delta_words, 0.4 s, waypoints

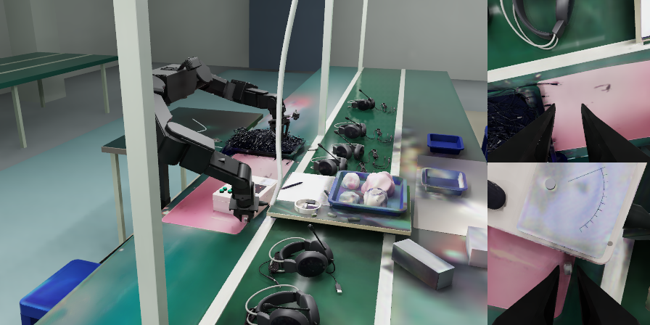R 6 792 1570, 5 91 40, 99 1 -13, 27. L 182 654 2148, 23 96 -13, -50 0 -87, 40. Camera 812, 0 34 94, 100 0 0

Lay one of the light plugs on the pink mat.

R right 0 tipaway 0 close 15 L right 0 tipaway 0 close 1
